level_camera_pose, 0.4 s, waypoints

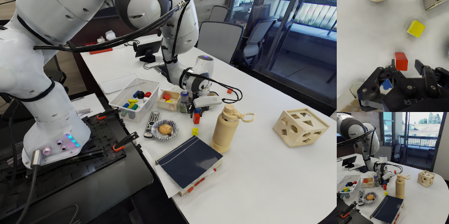R 156 624 679, -1 100 0, -98 -1 -22, 55. Camera 684, 0 66 75, 100 0 0
R539656420499600500402499478055

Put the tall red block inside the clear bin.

R541658421500600500403500477055
